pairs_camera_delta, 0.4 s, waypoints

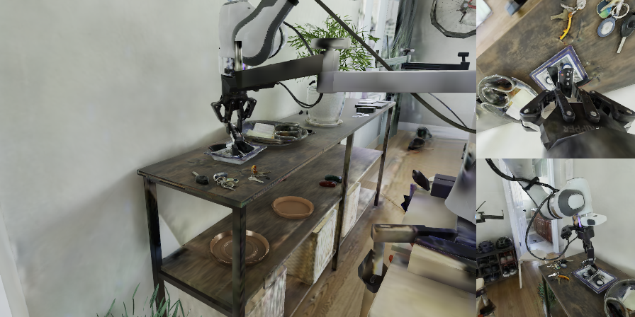R -12 -89 967, -1 88 48, -91 19 -36, 33. Camera 322, 0 -95 -32

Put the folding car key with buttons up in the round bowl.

position x=+8 y=-3 z=-9 rotation rx=-1.1 ry=-0.2 rz=-1.2 grip=-32
